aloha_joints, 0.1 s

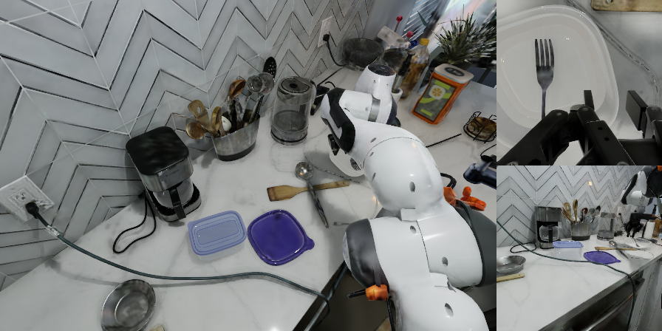R joints -20 40 -29 -71 23 113 -24, 594 -480 85, 11 -4 -99, 43 90 1, 38. Camera 245 192 782, 53 -39 -75, -60 -80 0
[-0.354, 0.692, -0.502, -1.239, 0.403, 1.971, -0.423, 0.43]

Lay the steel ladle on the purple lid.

[-0.265, 0.595, -0.526, -1.386, 0.330, 1.941, -0.367, 0.44]
